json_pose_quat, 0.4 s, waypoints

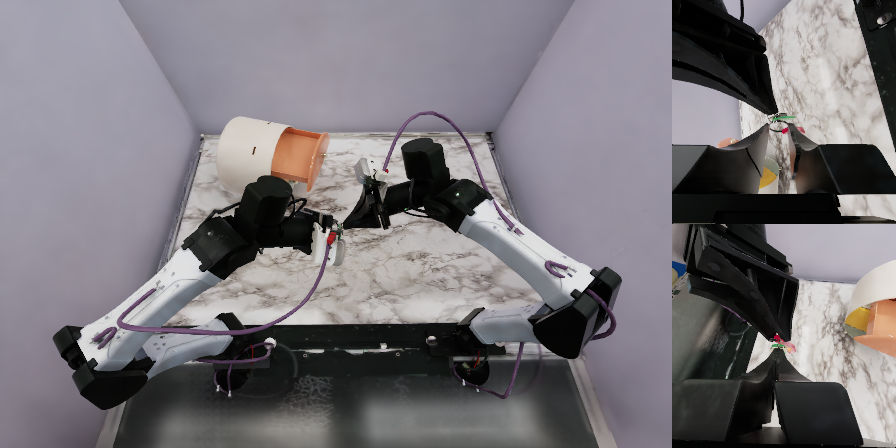R 204 13 300, -15 95 -27, 99 15 -2, 2. L 190 46 294, 22 -85 -47, -79 12 -60, 29. Camera -113 44 852, 49 -1 -87, -1 -100 0
{"right": {"position": [0.204, 0.013, 0.300], "rotation": [0.464, -0.526, -0.597, -0.388], "gripper": 0.002}, "left": {"position": [0.190, 0.046, 0.294], "rotation": [0.146, 0.441, -0.735, 0.494], "gripper": 0.029}}

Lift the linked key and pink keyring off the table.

{"right": {"position": [0.207, 0.012, 0.299], "rotation": [0.451, -0.538, -0.592, -0.395], "gripper": 0.000}, "left": {"position": [0.195, 0.044, 0.293], "rotation": [0.218, 0.535, -0.669, 0.468], "gripper": 0.015}}
